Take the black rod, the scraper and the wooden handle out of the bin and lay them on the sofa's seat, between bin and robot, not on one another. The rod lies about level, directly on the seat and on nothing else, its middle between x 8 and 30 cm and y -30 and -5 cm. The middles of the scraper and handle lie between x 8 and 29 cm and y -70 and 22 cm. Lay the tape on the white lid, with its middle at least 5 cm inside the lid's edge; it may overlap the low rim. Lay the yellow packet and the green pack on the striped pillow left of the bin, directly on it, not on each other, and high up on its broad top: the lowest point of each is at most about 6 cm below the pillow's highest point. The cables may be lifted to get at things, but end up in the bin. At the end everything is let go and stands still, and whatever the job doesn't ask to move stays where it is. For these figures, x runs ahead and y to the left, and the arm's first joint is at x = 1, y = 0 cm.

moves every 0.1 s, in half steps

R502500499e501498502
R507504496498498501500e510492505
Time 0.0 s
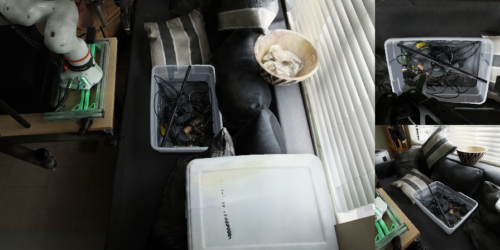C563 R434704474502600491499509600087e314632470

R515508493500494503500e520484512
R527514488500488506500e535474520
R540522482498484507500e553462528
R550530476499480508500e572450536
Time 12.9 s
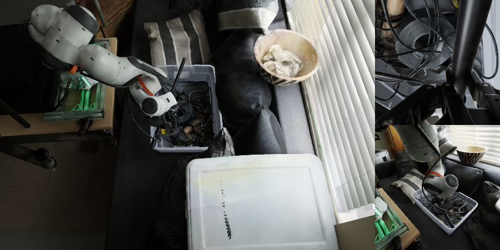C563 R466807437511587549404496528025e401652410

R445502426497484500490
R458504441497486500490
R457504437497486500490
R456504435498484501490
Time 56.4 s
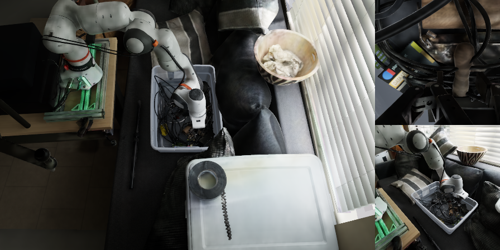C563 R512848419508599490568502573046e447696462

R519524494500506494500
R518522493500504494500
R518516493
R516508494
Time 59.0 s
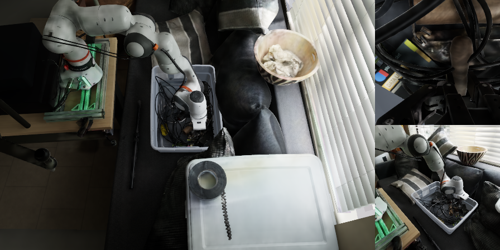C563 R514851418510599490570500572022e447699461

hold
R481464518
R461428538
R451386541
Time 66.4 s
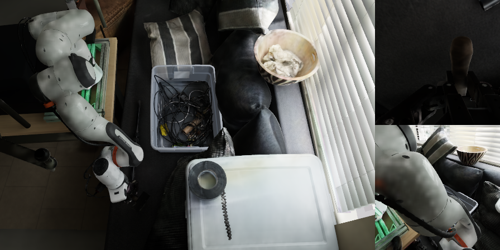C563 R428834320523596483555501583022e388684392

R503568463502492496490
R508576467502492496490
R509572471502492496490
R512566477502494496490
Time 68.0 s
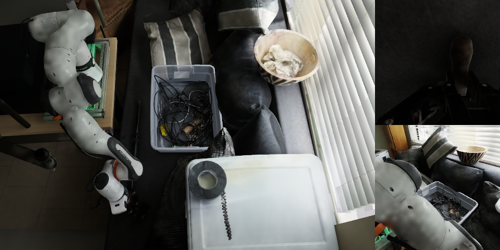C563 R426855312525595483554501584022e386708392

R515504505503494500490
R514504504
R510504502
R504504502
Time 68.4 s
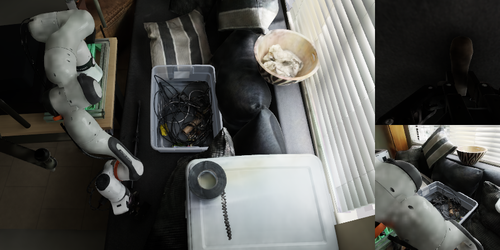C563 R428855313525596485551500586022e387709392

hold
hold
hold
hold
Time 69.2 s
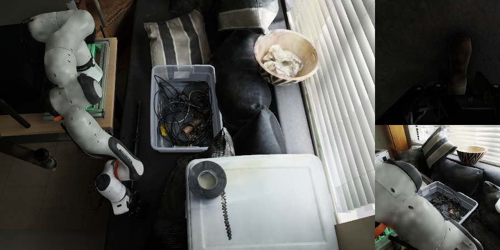C563 R428855313525596485552500585044e387709392

hold
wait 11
R491456511501502502500
R481412521
R492378549507514505514
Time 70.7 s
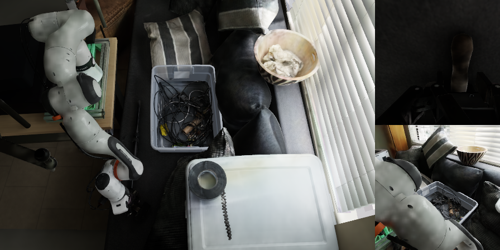C563 R428852312525595483553501585046e387705392

R504354578512526508514
R505380577512522508513
R514392593514530514500
R517406604517538517500
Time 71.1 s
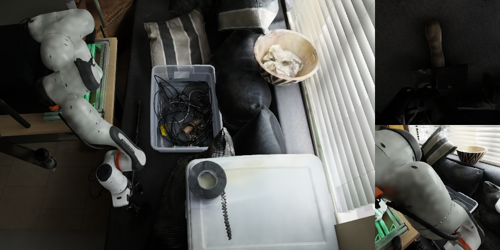C563 R432837320522597486563497578060e393687393

R524410611518544521500
R533406616520548520500
R536400614520550520500
R535398612518550519500
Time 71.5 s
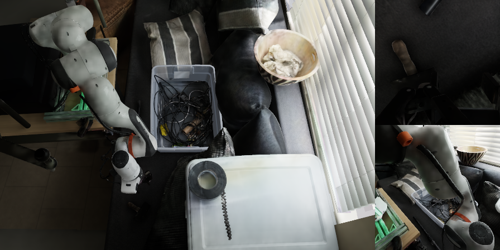C563 R440828335510599492579497561060e409675404

R527408606516548515500
R523418598513548512500
R513434583511540509500
R516446581508540506500
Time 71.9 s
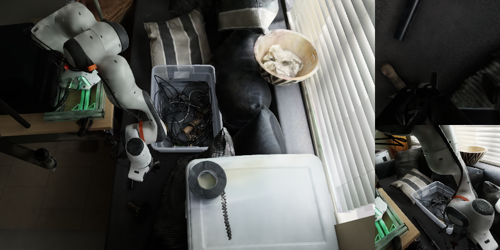C563 R447820349502600497590499544060e420666416

R520452583507542505500
R518458574505540503500
R525462579504540502500
R530464582503542500500
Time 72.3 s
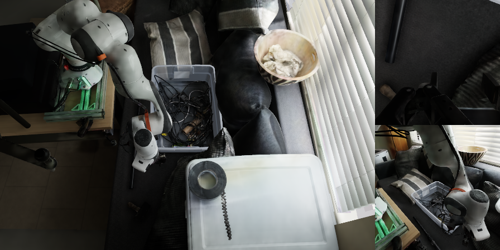C563 R453818359500600499597500526060e425663424

R527466575503538500500
R529466578503540500500
R532468581502542499500
R527468572502538499500
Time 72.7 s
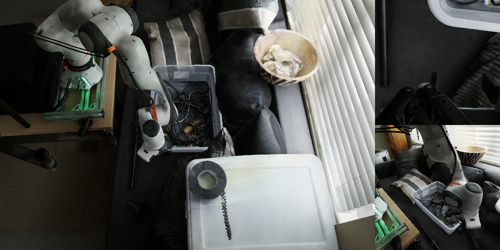C563 R459818370499600499600501508060e430661431

R531468576502540499500
R534468577502542499500
R529468568500538500500
R531468573500540500500
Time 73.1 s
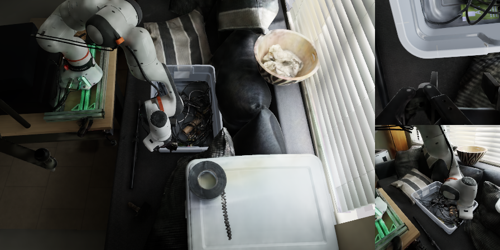C563 R466818380499600499599501489060e433661439

R532470578502542499500
R528470570502538499500
R530470572502540499500
R532470575502542499500
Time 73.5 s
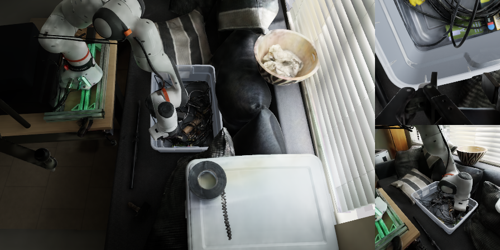C563 R473818391499600499596501471060e437661447

R527470566500538497500
R531472571500540497500
R532474575502542499500
R529476568502540499500
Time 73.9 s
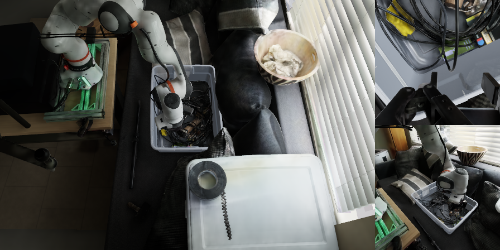C563 R479817402499600500589501454060e439661455

R533486569502536499500
R536498570499534498500
R538508570499536498500
R527508548499526498500
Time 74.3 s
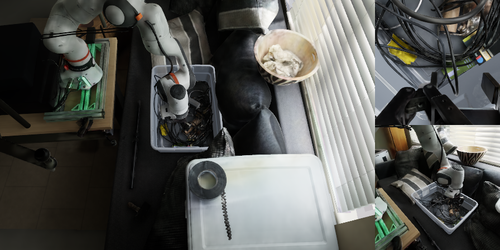C563 R485818414499600500580501441060e440661462

R529526541499520498500
R535540536499518498500
R541550536499518498500
R539546530499514498500
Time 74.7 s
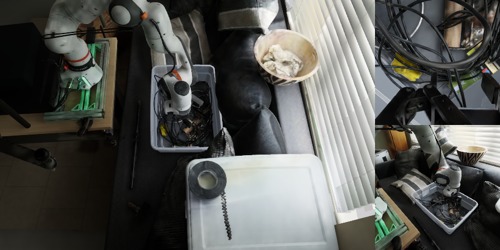C563 R488823421498600500576502435060e442665467

R535546526499510498500
R532542520499508496500
R530536517499508496500
R529530512499506496500
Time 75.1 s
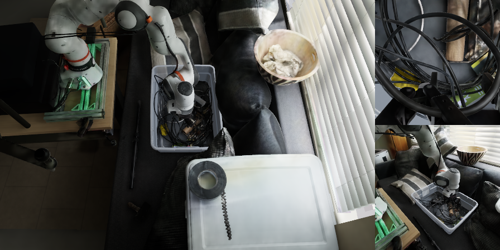C563 R490830425497600501575502434060e444672469

R526524506499506496500
R525520505498506494500
R522516505498506494500
R522514505496504495500
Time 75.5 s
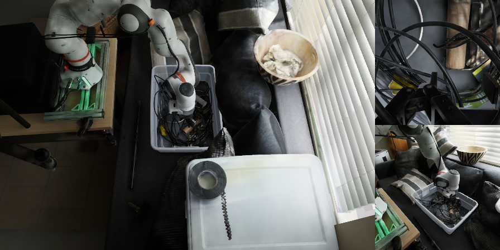C563 R492833427498600501575503433060e445675469

R521512503496504495500
R521512503496504495500
R520508502496506495500
R519504497496506495500
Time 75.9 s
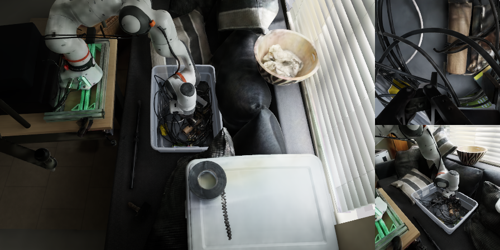C563 R493835428497600501574503433060e446677470

R516500494496504495500
R516498494496504495500
R513496494496504495500
R513496494496504495500
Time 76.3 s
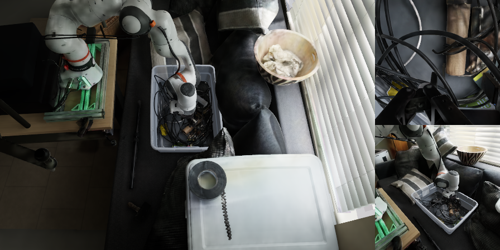C563 R494836428498600501574502433060e446678470

R510496494
R508498494
R503498495
R502500496
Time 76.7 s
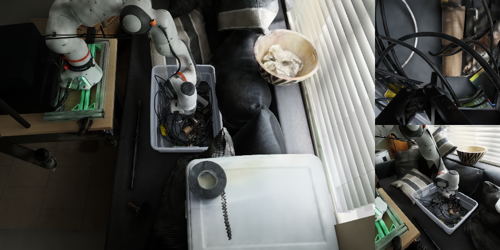C563 R495835428500600500573500432060e446678471

hold
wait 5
R498530504
R498560507
R499582508
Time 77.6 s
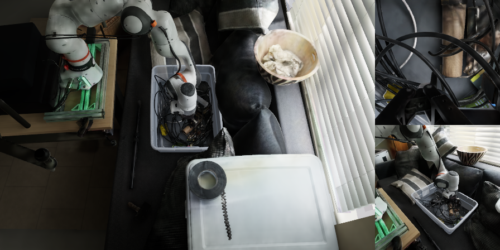C563 R494838428499600499573500432060e446681471

R501578507
R504574505
R507562502
R511550501
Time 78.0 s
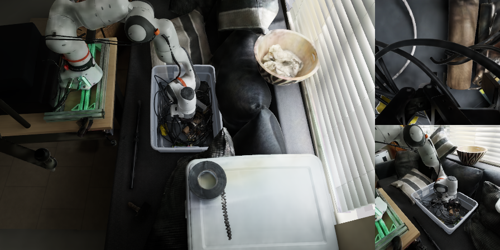C563 R493849429498600498574500433060e447690471

R513540502
R510534502
R508528504
R505526503
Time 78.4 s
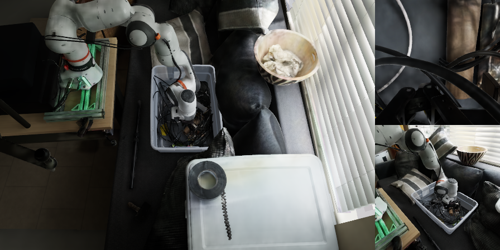C563 R494854429498600498574500433060e448695470

R505524503
R504524505
R504526505
R503520503
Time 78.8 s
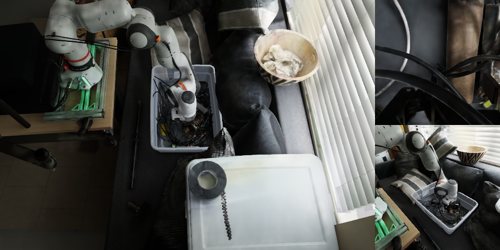C563 R494856429499600498574500433060e448697470

R503514503
R503508503
R503506503
R503504503
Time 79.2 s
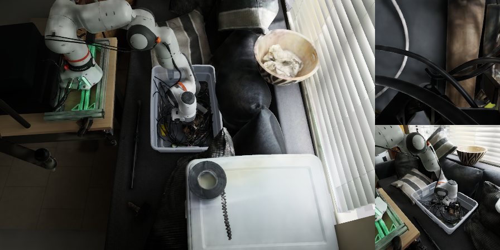C563 R495858429499600499574500433060e448699469

R501504502
hold
hold
hold
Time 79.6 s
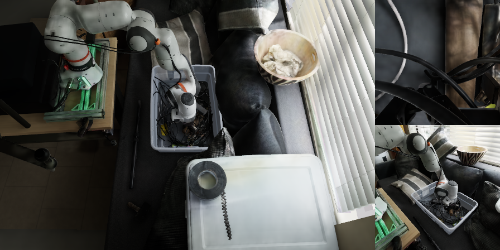C563 R495858429500600500573500432060e447699468

hold
hold
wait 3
R498498501500498500460
R498498501500498500460
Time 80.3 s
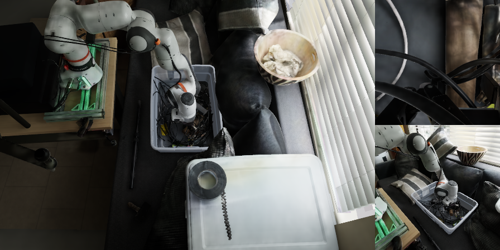C563 R495858429500600500573500432050e447699468

R498500501500498500460
R497500500501498502460
R497500500501498502461
R497500500501498502461
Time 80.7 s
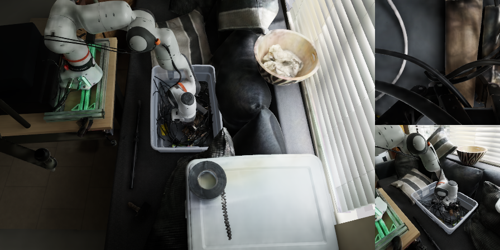C563 R495858429500600500573500432039e447699468

R497500500501500502461
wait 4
R495476497491500511490
R491454492480500520490
R484424482471500527490
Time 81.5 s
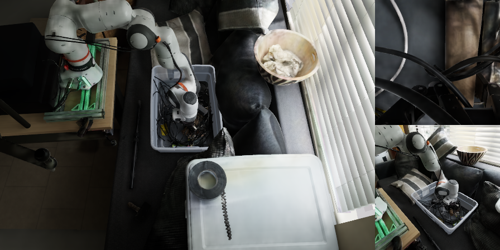C563 R494856428494600496573502432039e447698472

R479400476464500528490
R466388460472500519490
R452380444481500511490
R441372434492502506490
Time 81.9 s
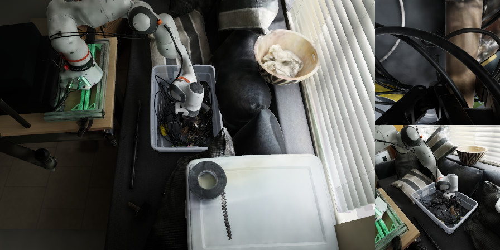C563 R491845421484597481574499433039e446694484

R436364428
R444352443
R449346459507500499490
R455342475509500498490
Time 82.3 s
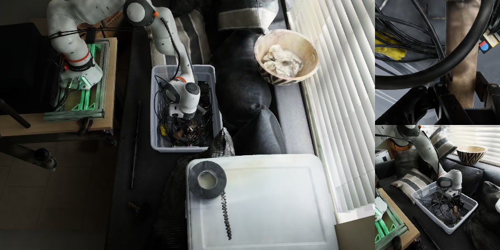C563 R484828408482596479573498432039e445681482

R459340485509498498490
R467378502507498499490
R476418515507498499490
R482454526504498499490
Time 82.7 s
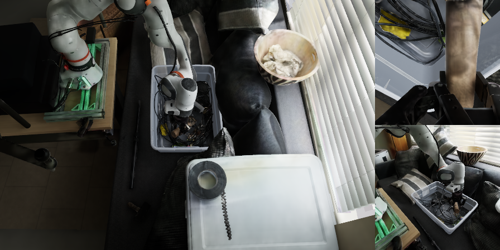C563 R481813404483597481572500431039e442668481

R488476523
R490482519
R495482515
R498480510
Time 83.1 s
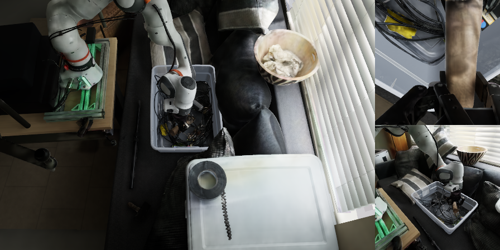C563 R480813406482597481573501431039e442667482

R501480504
R503482503
R503488500
R503496500
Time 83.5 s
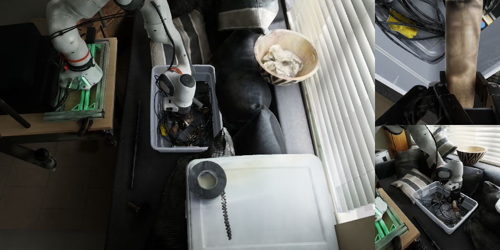C563 R480810407483597482573500432039e441665483

hold
R503506497
R503508497
R503508497
R503508497
R503508497
R502508499
R503508497
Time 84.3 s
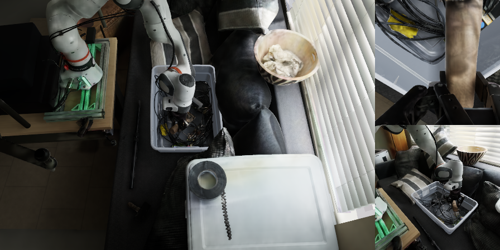C563 R480810407483597482573500432039e441664483

R503506497
R502506496
R503504497
R503504497
R503504497
R504504499
R504502499
R506502498
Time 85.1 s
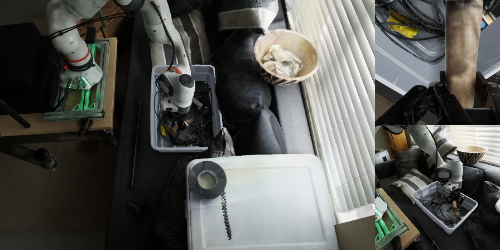C563 R479810407483597482573500432039e441665483

R504500499
hold
hold
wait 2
R482498476504494499490
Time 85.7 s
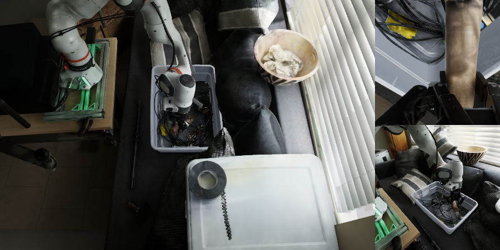C563 R480810407483597482574500432039e441665482

R464498452506488498490
R448496429507484496490
R449496441507488496490
R445492444509486498490
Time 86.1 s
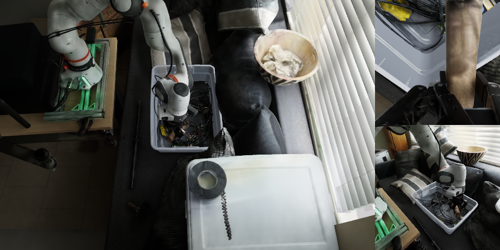C563 R474812395485597482578501438039e442665474

R447488453510484497490
R446482454510482494490
R456480469510486494490
R452476468512486492490
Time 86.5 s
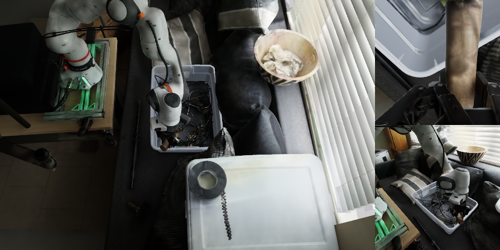C563 R467813384487598483583502445039e442665464

R452472465512486492490
R447472459513482491490
R457472471512486492490
R454474468512486492490
